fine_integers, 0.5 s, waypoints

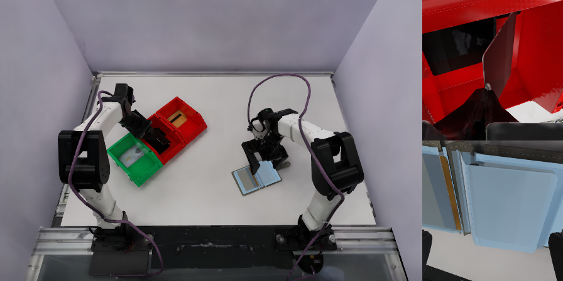R 249 -185 45, -7 17 -98, 36 -91 -19, 85. L 369 232 77, 24 -27 -93, 67 -65 36, 1. Camera -166 12 948, 51 0 -86, 0 -100 0
24922,-18514,4534,-29031,-5474,596,8534,36880,23224,7737,25665,10838,1681,135

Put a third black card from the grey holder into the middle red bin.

24923,-18514,4541,-29029,-5476,567,8580,36209,23098,6144,25692,10851,1677,1182
